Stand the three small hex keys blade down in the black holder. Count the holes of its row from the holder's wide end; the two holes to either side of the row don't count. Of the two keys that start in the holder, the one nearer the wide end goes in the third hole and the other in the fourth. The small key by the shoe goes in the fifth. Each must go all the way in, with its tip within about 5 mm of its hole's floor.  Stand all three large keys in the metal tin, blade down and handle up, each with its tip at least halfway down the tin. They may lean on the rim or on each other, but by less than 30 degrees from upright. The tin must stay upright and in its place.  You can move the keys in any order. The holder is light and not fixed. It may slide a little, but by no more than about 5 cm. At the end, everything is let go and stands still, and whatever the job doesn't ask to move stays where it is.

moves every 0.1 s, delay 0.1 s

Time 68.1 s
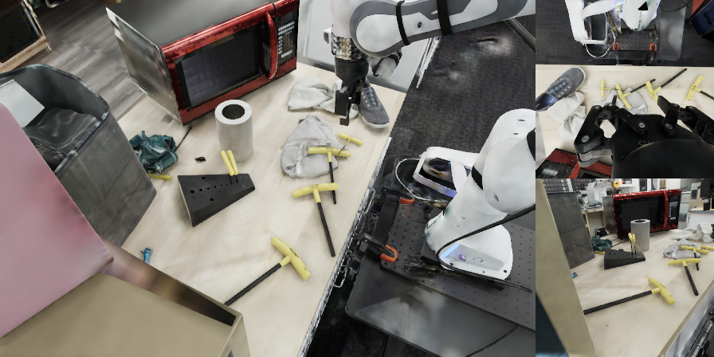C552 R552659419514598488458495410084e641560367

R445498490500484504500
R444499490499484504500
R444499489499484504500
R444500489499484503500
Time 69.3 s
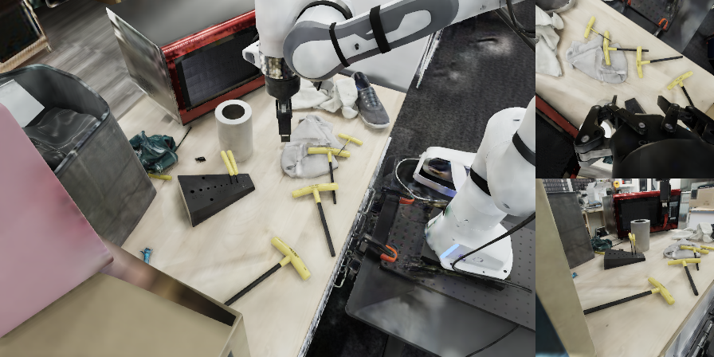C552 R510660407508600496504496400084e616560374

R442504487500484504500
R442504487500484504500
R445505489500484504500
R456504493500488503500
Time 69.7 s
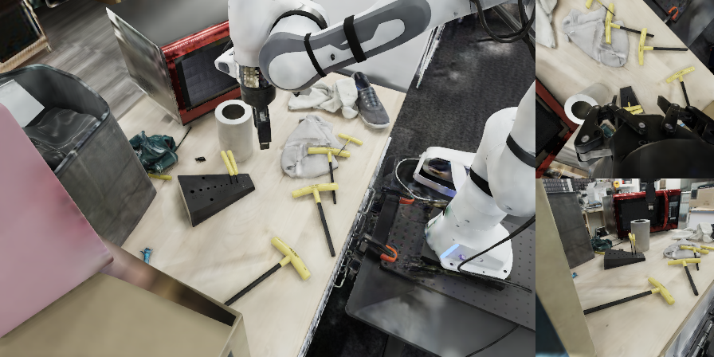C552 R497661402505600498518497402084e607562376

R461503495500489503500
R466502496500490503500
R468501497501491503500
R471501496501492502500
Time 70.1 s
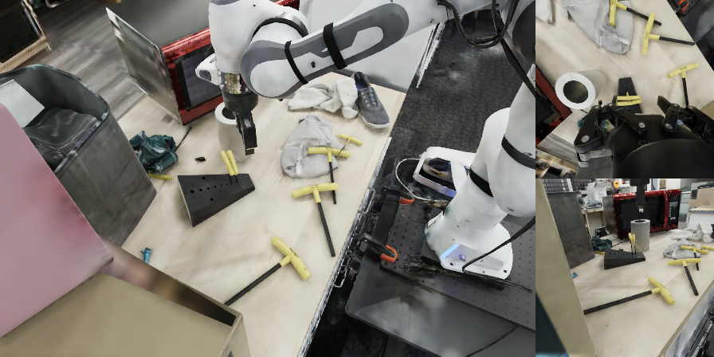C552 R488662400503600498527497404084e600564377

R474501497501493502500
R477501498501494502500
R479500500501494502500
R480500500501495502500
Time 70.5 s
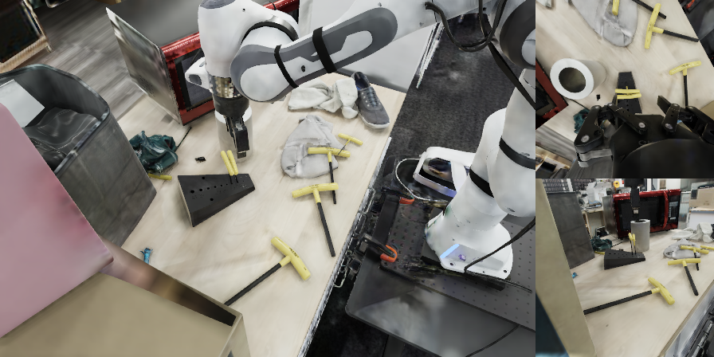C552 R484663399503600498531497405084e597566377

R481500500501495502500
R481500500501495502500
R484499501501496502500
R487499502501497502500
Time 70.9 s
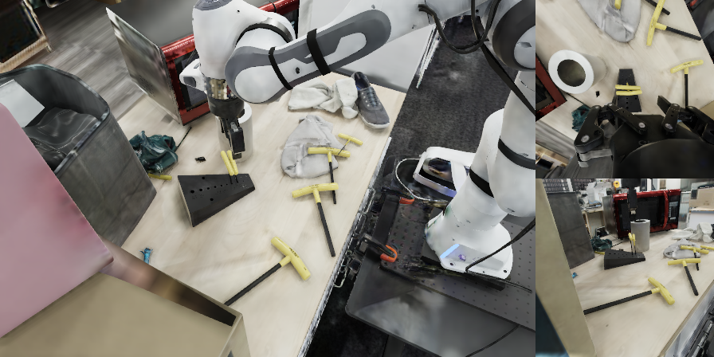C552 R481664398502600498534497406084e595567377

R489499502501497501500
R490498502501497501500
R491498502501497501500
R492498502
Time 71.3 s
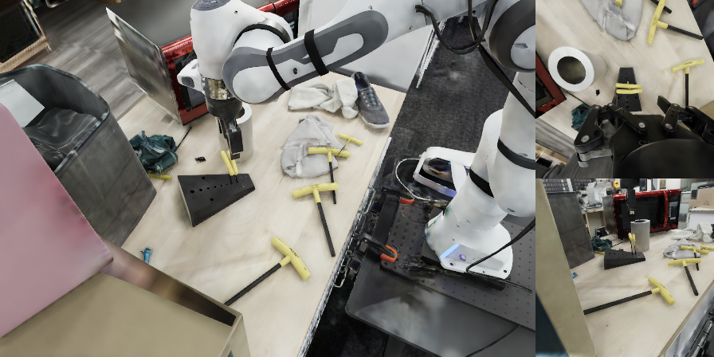C552 R480664398502600498535497406084e594567378

R493499502
R495500501
R497500501
hold
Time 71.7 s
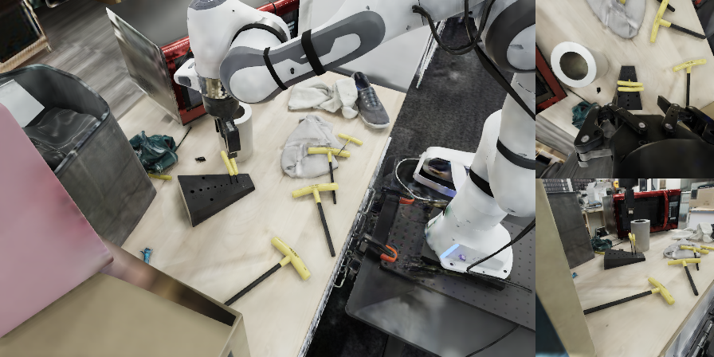C552 R478663398501600499537498407084e593568378

hold
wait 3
R500513501501501500500
R498524501502501501500
R497532501
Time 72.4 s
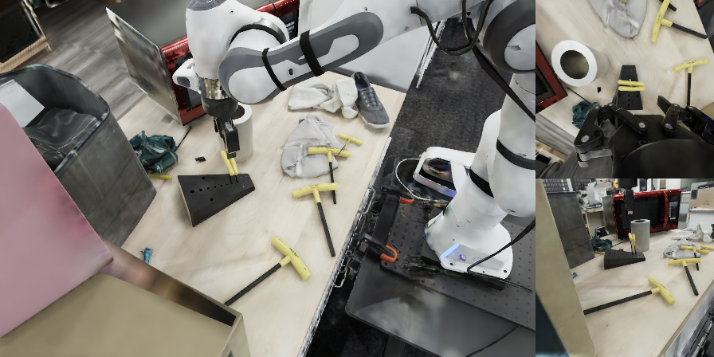C552 R478665399501600499537499407084e592568378

R499528500
R501526500
R501521500
R502518500
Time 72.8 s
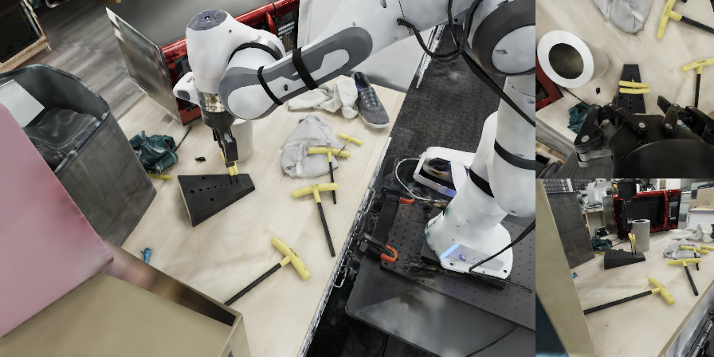C552 R476673399501600500538500408084e589570379

R502516500
R502514500501502501500
R503513500
R503512500
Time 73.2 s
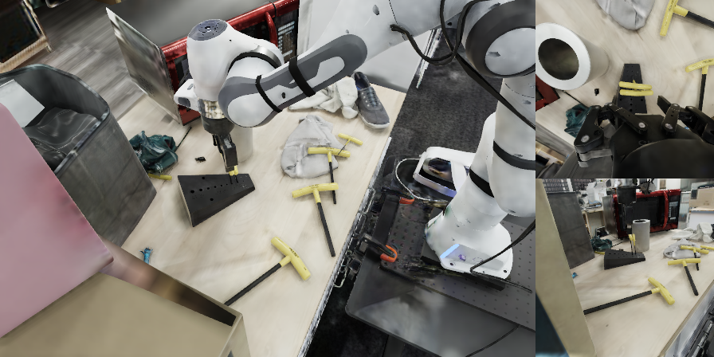C552 R476677399500600500538500408084e588571379

R503512499
R503511499
R503508499
R503506499
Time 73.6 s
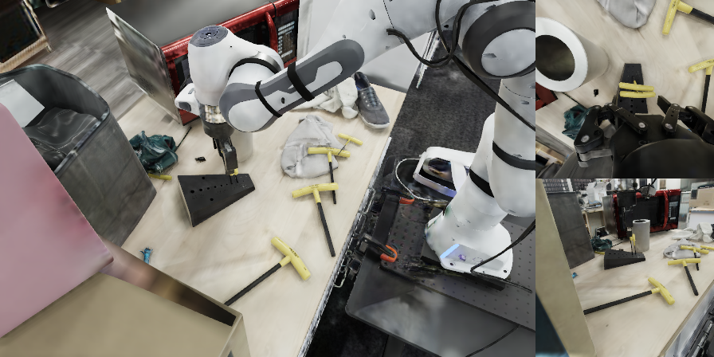C552 R476679399500600500539500408084e587571379

R503504500
R504503500
R504502500
R504502500501503500500
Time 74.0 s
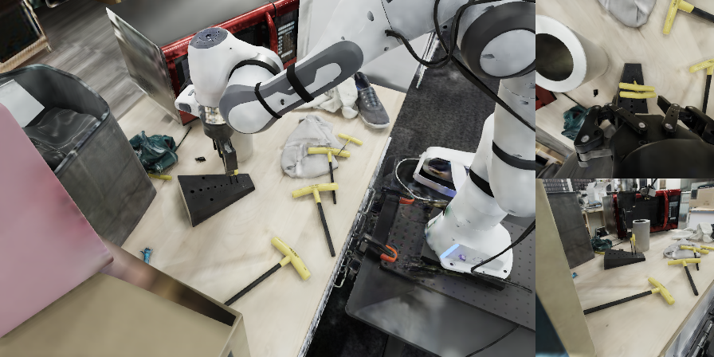C552 R476680399500600500539500408084e587571379

R504502500
R503501499
R503499499
R502498500
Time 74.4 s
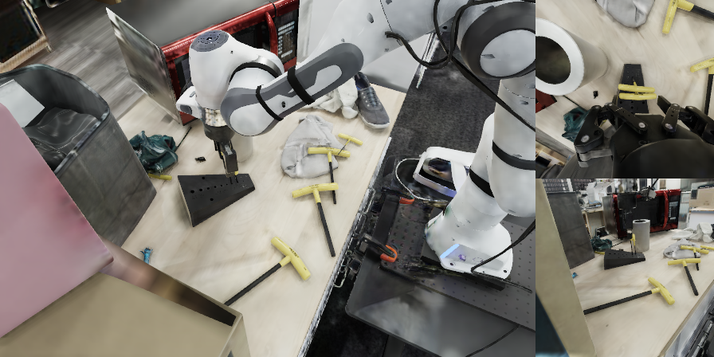C552 R476681399500600501537501407084e587571379

R502497500
R502497501
R502498501
R502499501
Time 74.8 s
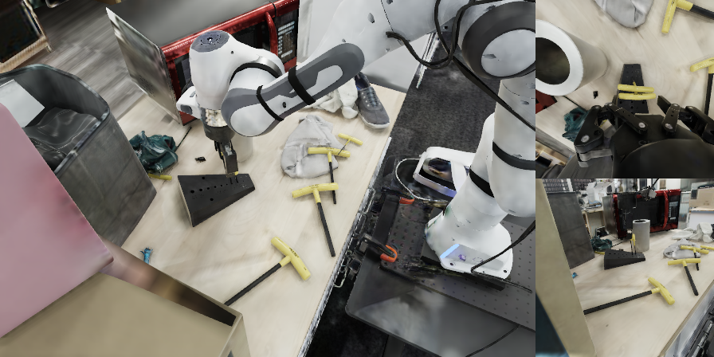C552 R476680399500600501536501407084e587571379

hold
hold
hold
hold
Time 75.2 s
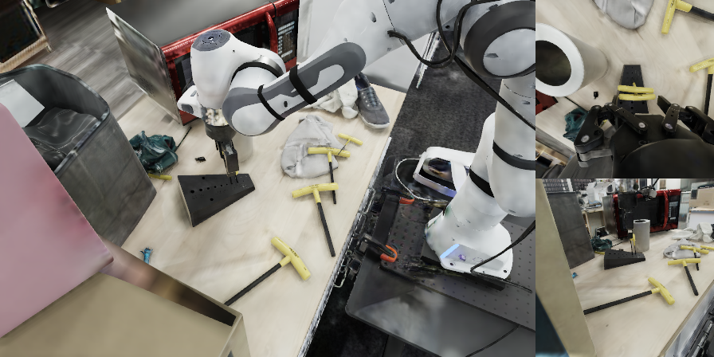C552 R477681399500600502536501407084e587571379

hold
R499502500
R499503500501500501500
R499506500
R499508500
R499509500
R498510500
R498510501
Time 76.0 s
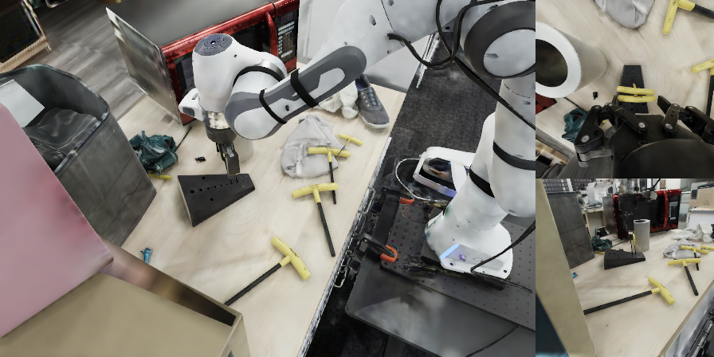C552 R477682399499600502537502407084e587571379

R497509501
R496507501
R496506500
R495505500
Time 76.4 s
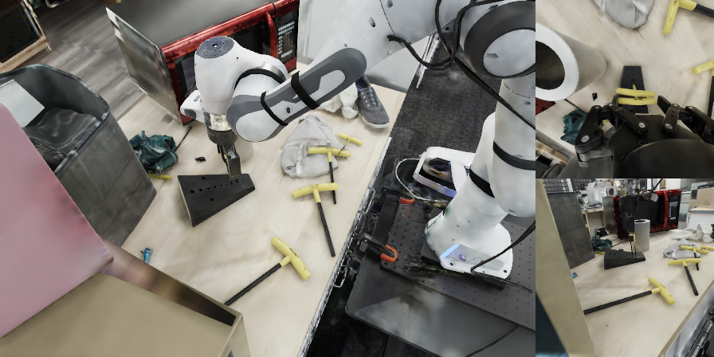C552 R478683399499600502537502407084e587571379

R495505500
R495505501
R496504501
R496503501
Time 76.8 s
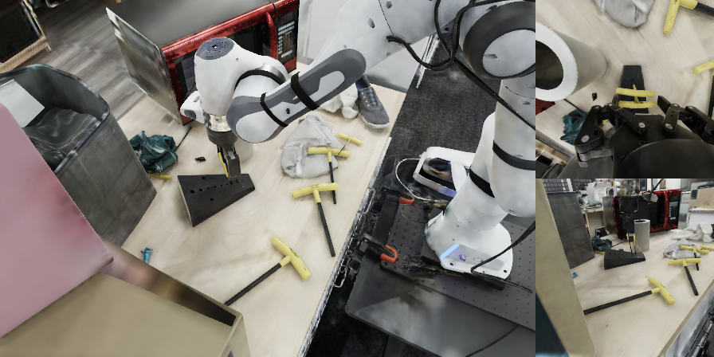C552 R477684399499600502536502407084e587571379

R496501501
R497499501
R497498501
R498498500
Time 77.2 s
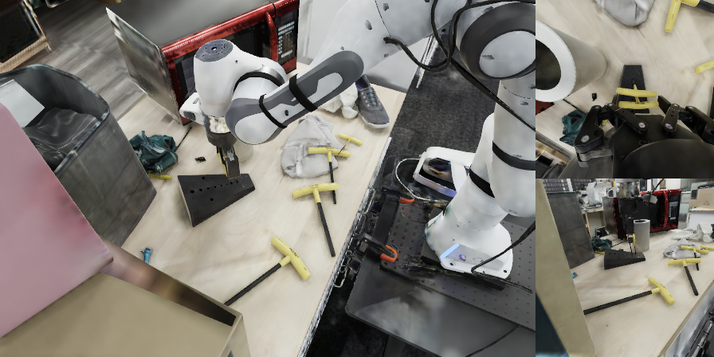C552 R477685399499600502536503407084e586572379

hold
hold
hold
hold
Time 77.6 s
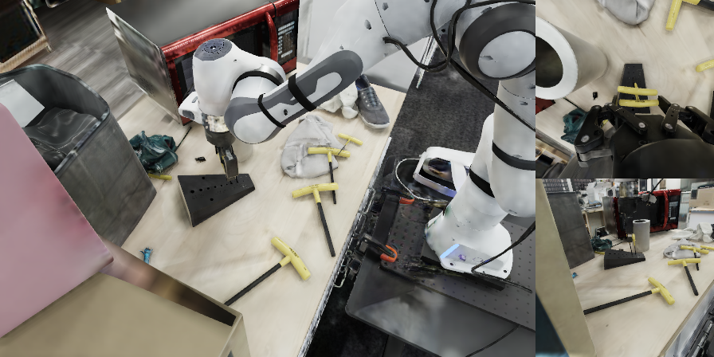C552 R476684399499600502536503407084e586572379

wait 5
R502500500500500499486
R502500500500500499486
R501500500500500499489
R501500500500500499491
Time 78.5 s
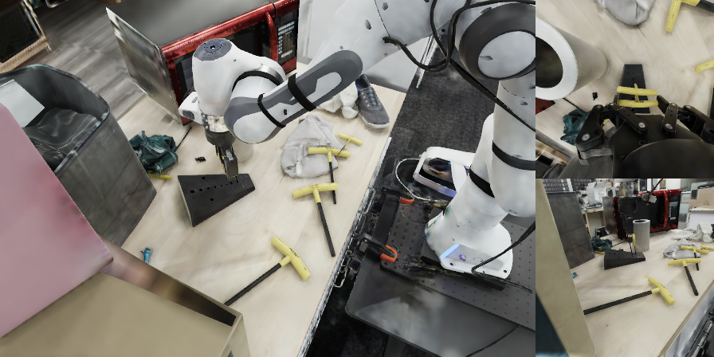C552 R476684399499600502536502407080e586572379

R501500500500500500491
R500500500500500500491
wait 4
R499495499
R499489499
R498483498
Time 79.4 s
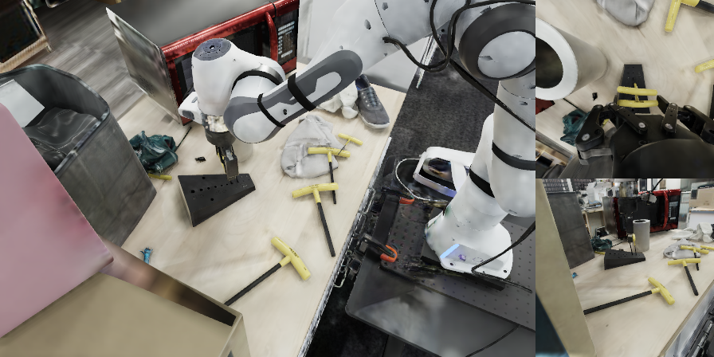C552 R476684399500600502536502407080e586572379

R497478498
R497474497
R498472496
R488474493497499503490
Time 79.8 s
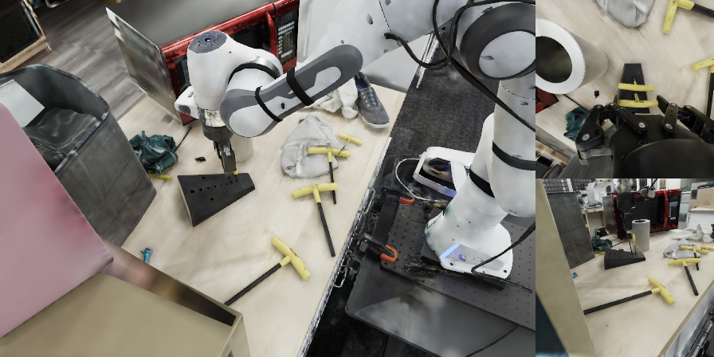C552 R475679399500600503536502407080e586571379

R481478490496499505490
R478483488494498506490
R478491488494498505490
R479497489495498503490
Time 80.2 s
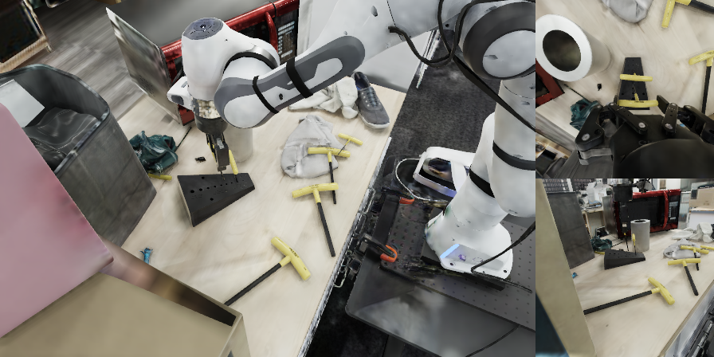C552 R471673398496600501536502407080e586571379

R480502491495498502490
R481503492495498502490
R483503492495498502490
R484502492496498502490
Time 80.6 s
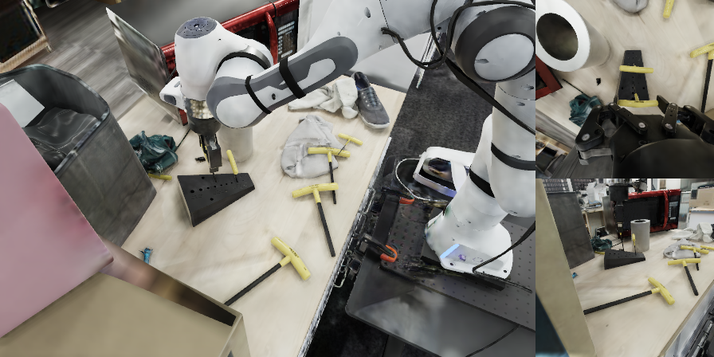C552 R466674396495600500536502407080e584573379

R485501492496497502490
R485500492496497502490
R488500493496498502490
R491499494496498501490
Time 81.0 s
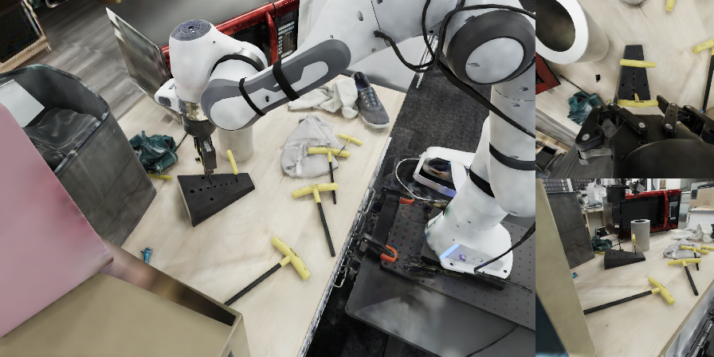C552 R463675396494600499536501407080e582574379

R494499495496498501490
R495498495497498501490
R496498495497498501490
R496498495497498501490
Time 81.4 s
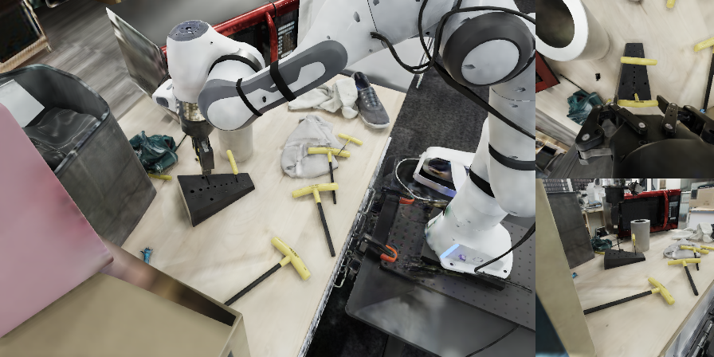C552 R463675395494600499536501407080e581575379

R497498495497498501490
R498499497
hold
hold
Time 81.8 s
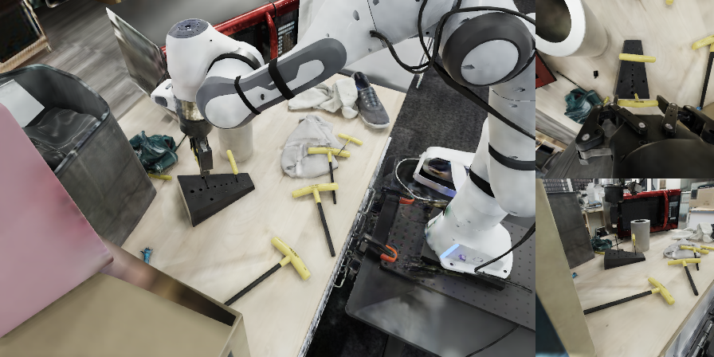C552 R462674394493600496538499407080e581575380

hold
hold
R500503501
R500506500
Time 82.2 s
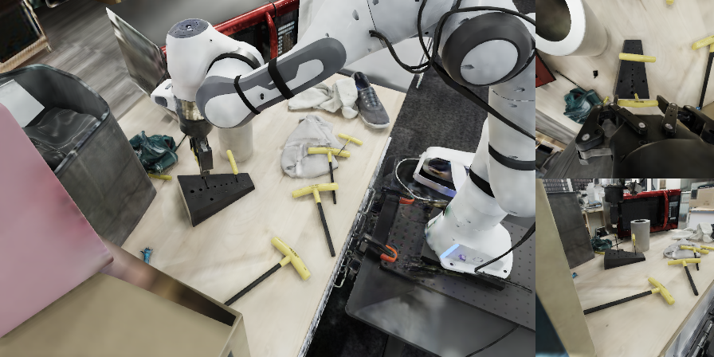C552 R462674394493600496538499407080e581575380

R500509500
R500510500501500501490
R500508500
R499505500
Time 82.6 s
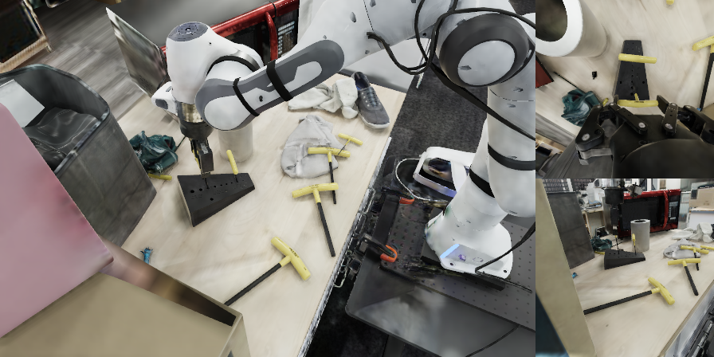C552 R462677394495600496538498407080e580576380

R499503500
R499502501
R498502501
R498502501
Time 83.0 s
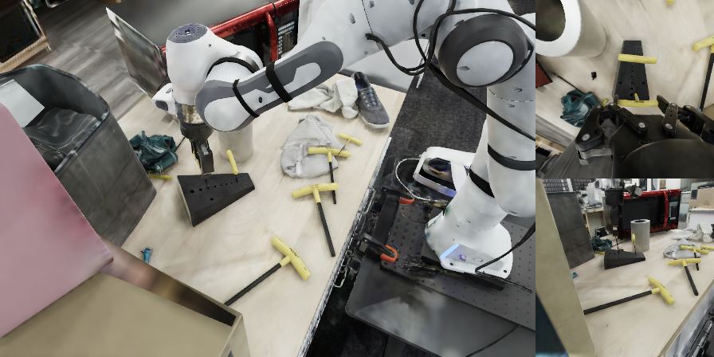C552 R462677394494600496538498407080e580576380

R499502500
R501502500
hold
hold
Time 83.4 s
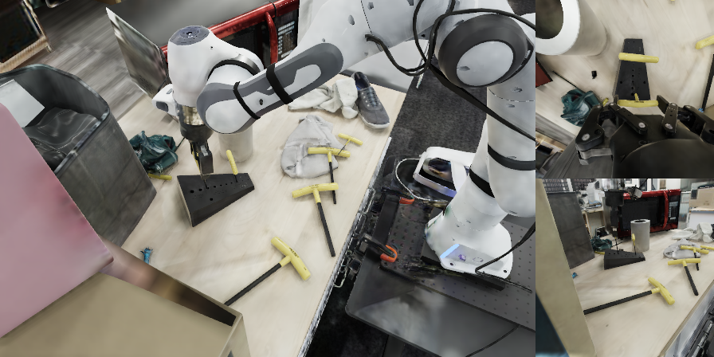C552 R461678394493600496538499407080e580576380

R502497500
R502497500
R502497501
R502497500
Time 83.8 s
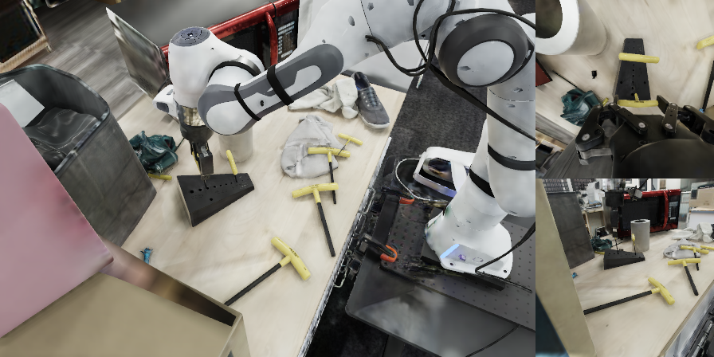C552 R461678394492600496538499408080e580576380

R502498500
hold
hold
hold
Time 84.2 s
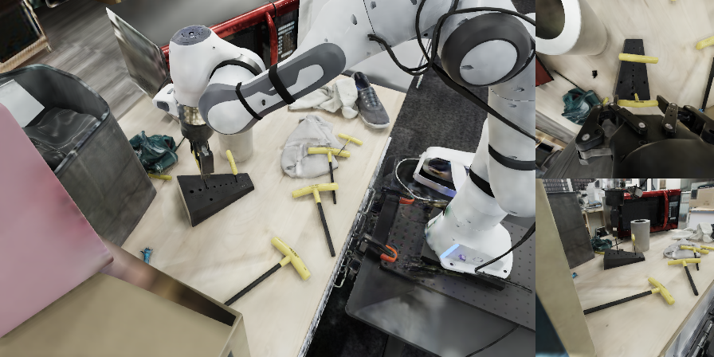C552 R462677394492600497538500408080e581575380

hold
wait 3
R499506501
R499510501
R499513500
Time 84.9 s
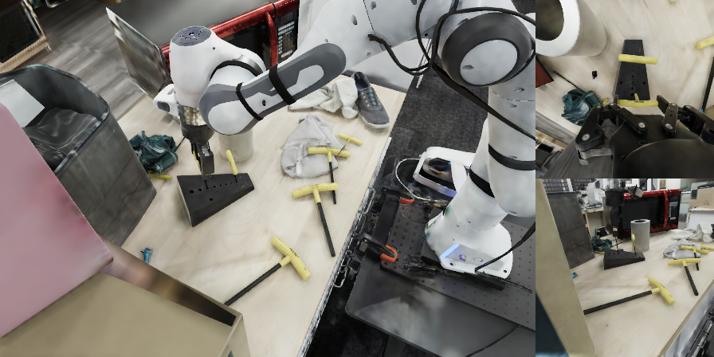C552 R462678394493600497538500407080e581575380

R498515501
R496515501
R496516501
R495516501
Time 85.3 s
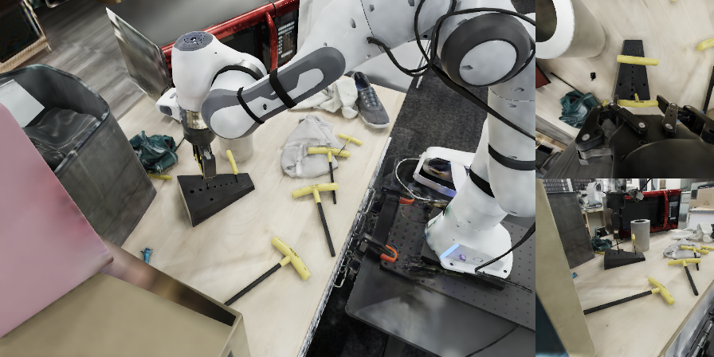C552 R463680394493600497538500407080e580576380

R495515501
R495512501
R495509501
R495506501
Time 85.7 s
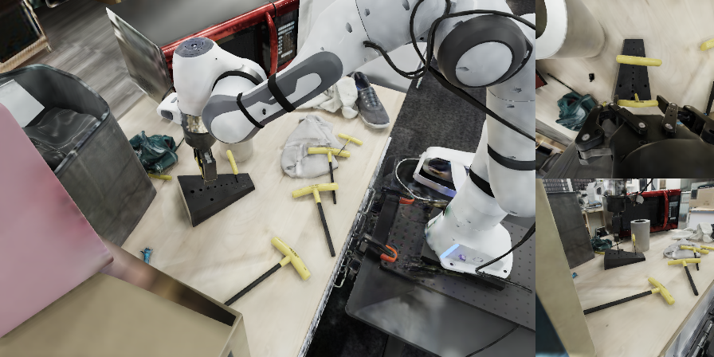C552 R463683394493600497538500407080e579576380

R495505501
R495504501
R496503501
R497501500
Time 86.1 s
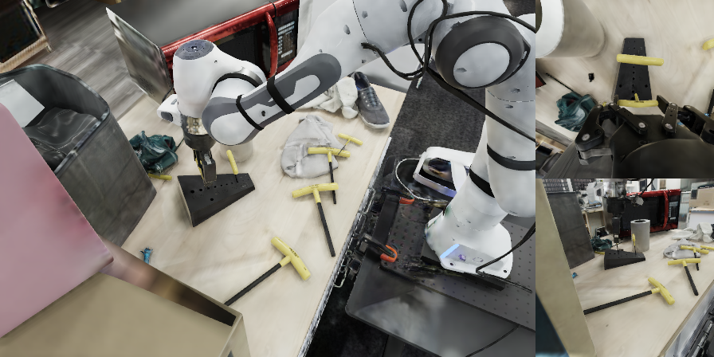C552 R462684394493600497538500407080e579577380

R497500500
R497499500
R497499501
R498499501
hold
